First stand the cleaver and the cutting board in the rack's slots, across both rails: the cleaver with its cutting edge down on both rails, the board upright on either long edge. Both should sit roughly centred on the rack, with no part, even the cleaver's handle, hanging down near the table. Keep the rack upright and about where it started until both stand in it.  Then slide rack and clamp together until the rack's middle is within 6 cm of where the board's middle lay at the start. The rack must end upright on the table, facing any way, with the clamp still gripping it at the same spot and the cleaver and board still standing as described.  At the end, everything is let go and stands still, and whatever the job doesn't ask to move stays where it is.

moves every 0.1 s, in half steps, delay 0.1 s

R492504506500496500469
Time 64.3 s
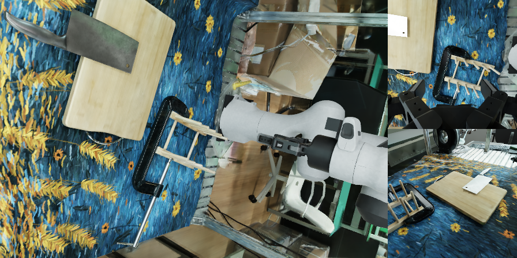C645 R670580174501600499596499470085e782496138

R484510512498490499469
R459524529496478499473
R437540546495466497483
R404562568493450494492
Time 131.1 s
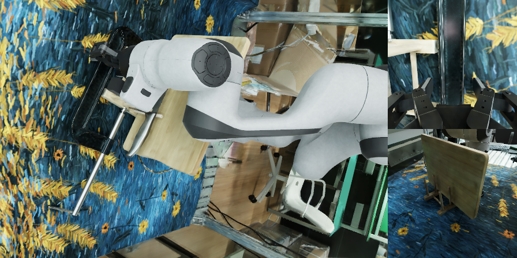C645 R615656215515598489420519557062e697523194

R504498499
R504498501
R504498501
R504498499
R502498499
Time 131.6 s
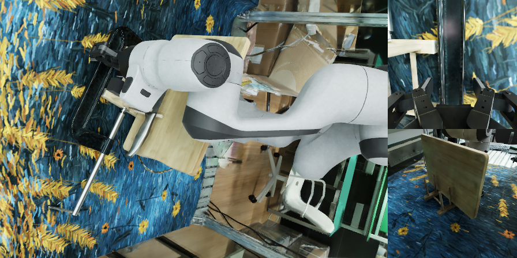C645 R615656216515598489420519557062e697523193

R502498499
R502498499
R502498499
R502498499
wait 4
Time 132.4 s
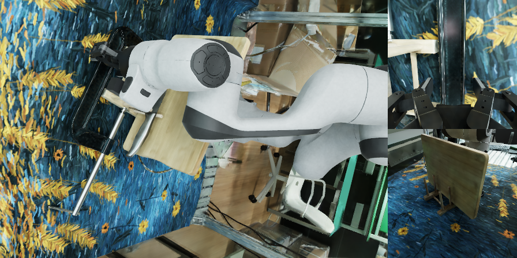C645 R615656215515598489421519558062e697523193

R500498500500500500460
R500498500500500500460
R501498498500500500460
R501498498500500500460
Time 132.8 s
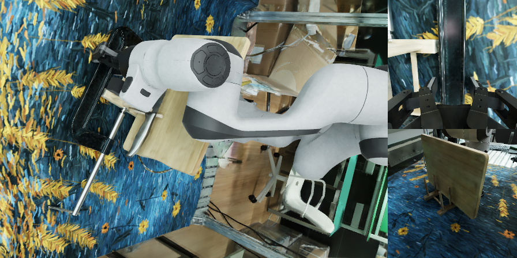C645 R615656215515598489421519558039e697523193

R500498500502500501461
R500498500500500500461
R500498500500500500461
hold
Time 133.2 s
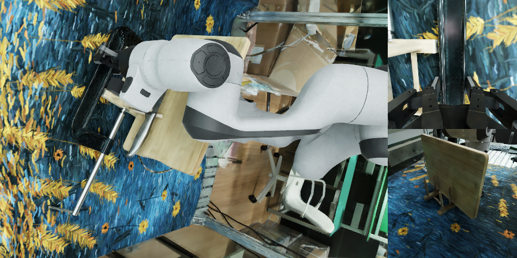C645 R616656215516598489421519558039e697523193

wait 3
R498492499505500503490
R498486499510500509490
R495486505510500509490
R492486508508500508490
R480486522506502508490
R471486534506502508490
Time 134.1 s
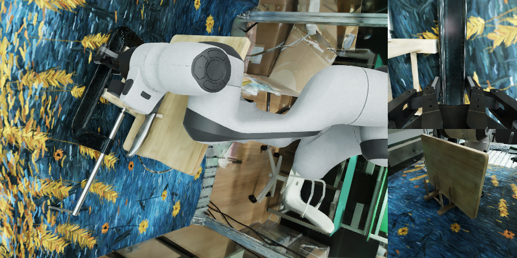C645 R616656215515598491420518557039e697523193

R453486552506502508490
R438486571506502508490
R438486571504502507490
R433488576504500507490
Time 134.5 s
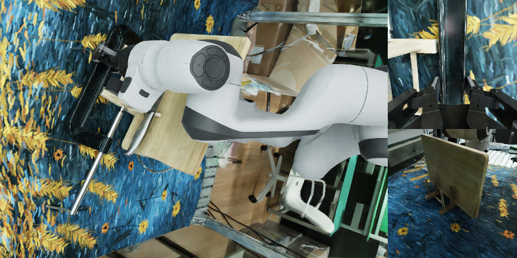C645 R613656218515598491421517558039e696525194

R435488574503500505490
R436488570
R443488562503498505490
R449492555501496504490
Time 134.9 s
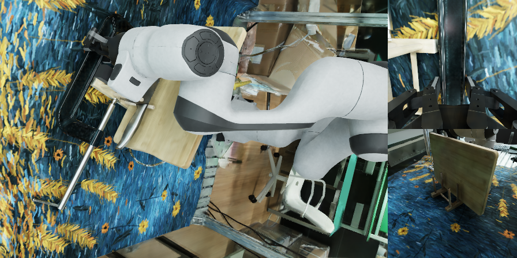C645 R608656225515598491421517559039e694530196

R454496550499496504490
R457498547497496503490
R457500547
R457500545497498503490
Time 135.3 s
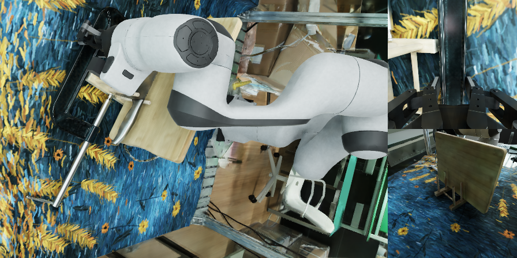C645 R606656227517598491421519559039e692533196

R457500545
R456502549497500505490
R457502547498500508490
R457502547499502510490
